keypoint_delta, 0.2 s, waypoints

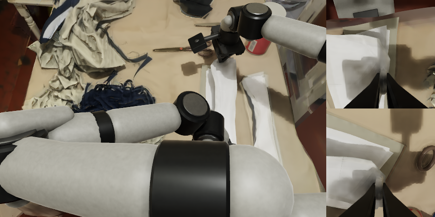R 189 672 527, 0 100 -1, -24 1 97, 8. L 120 670 183, -2 99 -13, -99 0 14, 8. Camera 755, 2 89 47, 100 -2 0

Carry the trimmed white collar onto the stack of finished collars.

R528499494499501508502500492 L532499493508501498491501502
